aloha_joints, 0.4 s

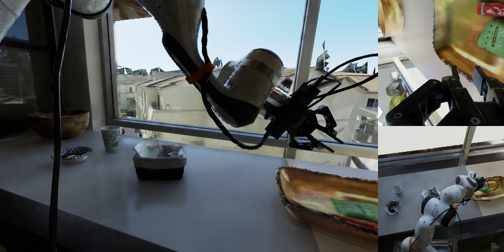R joints -24 31 -20 -96 -86 159 24, 591 -558 187, 25 -82 -52, -12 50 -86, 26. Camera -4 -470 333, 84 50 -22, 51 -86 2
[-0.414, 0.543, -0.355, -1.684, -1.498, 2.778, 0.421, 0.30]

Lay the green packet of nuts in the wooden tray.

[-0.404, 0.509, -0.342, -1.736, -1.465, 2.720, 0.386, 0.30]
